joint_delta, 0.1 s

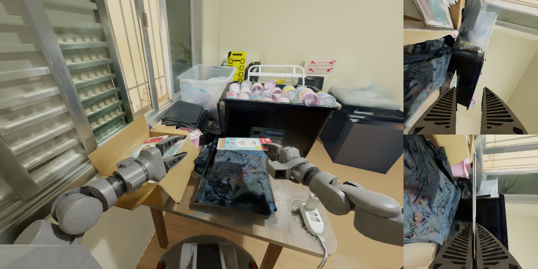R joints -101 -74 -18 -126 -27 -27 -7, 357 -255 239, 96 23 -18, 17 6 98, 6. L joints 114 21 -10 -136 -136 19 28, 254 98 314, 82 -56 -8, 21 17 96, 56. Base. Camera -237 24 649, 86 0 -50, 0 -100 0

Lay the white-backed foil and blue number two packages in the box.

R481455587489539588548497 L500500500500500500500501 B500500500
